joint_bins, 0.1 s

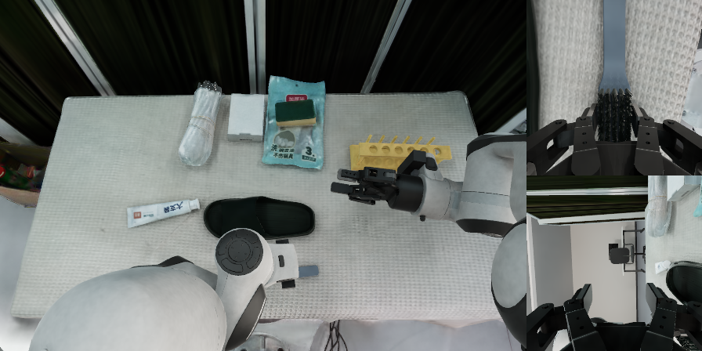R joints -1 26 -18 -134 83 79 -114, 466 -145 189, 14 99 0, -1 0 -100, 60. L joints -38 10 -4 -162 -22 175 15, 287 18 24, 2 -7 -100, -99 -17 0, 36. Camera 186 6 855, 40 1 -92, 5 -100 0

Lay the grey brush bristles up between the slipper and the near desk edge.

128 128 128 128 128 128 128 181 128 128 128 128 128 128 128 1
